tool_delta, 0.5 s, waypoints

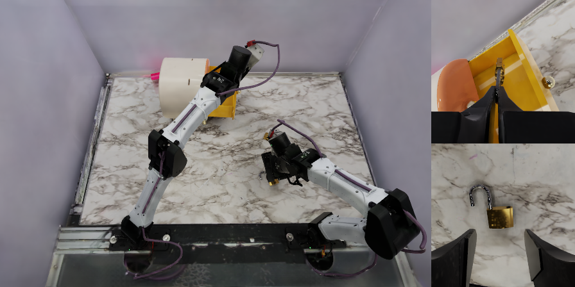R 226 896 375, -11 90 42, 96 0 27, 57. L 58 707 699, 17 44 88, 80 46 -38, 4. Camera 962, 0 87 49, 100 0 0

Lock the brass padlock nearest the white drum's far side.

R479499535504499493501 L467502529501503498496
